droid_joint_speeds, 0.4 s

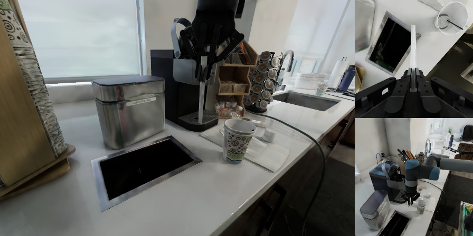R joints -171 -83 84 -92 -81 67, 506 260 273, -2 16 -99, -84 -53 -7, 6. Camera 279 493 305, 74 -54 -40, -58 -81 3

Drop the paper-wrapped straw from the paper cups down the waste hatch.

[0.07, 0.39, -0.24, -0.15, 0.20, 0.60, 0.92]
